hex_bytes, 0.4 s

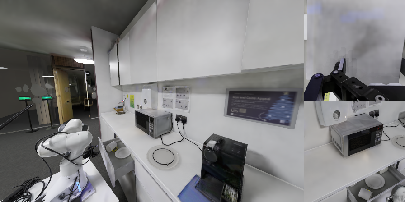R -661 737 1024, 86 -26 43, 24 96 11, 88. Camera 562, 0 14 99, 100 1 0

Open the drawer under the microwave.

7FD8737D980C801804001
